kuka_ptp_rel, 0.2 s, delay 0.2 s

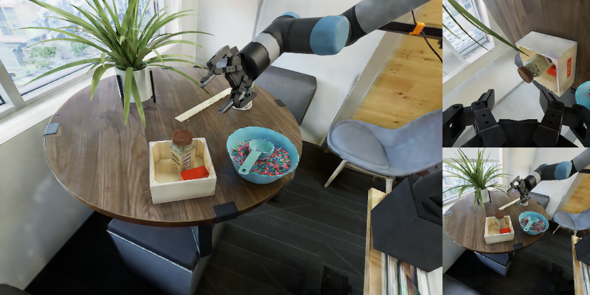R joints -205 -69 116 -121 -24 19, 595 123 165, 28 88 -39, -65 -12 -75, 62. Camera 423 523 403, 24 -70 -67, -90 -42 11

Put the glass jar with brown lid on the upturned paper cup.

PTP_REL {A1 10.37, A2 2.08, A3 -9.18, A4 4.00, A5 -21.07, A6 4.75}
